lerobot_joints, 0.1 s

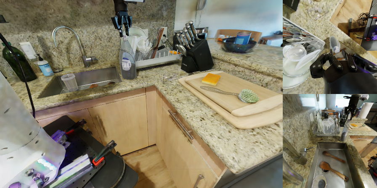R joints 3 11 8 -95 -1 106 -78, 611 115 438, -1 0 -100, -100 3 0, 47. Camera 53 -431 516, 65 53 -55, 59 -80 -7
{"j1.pos": 3.0, "j2.pos": 11.2, "j3.pos": 8.3, "j4.pos": -94.8, "j5.pos": -1.4, "j6.pos": 106.0, "j7.pos": -77.7, "grip.pos": 53}

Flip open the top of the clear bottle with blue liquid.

{"j1.pos": 3.0, "j2.pos": 11.3, "j3.pos": 8.3, "j4.pos": -94.8, "j5.pos": -1.4, "j6.pos": 105.9, "j7.pos": -77.9, "grip.pos": 45}
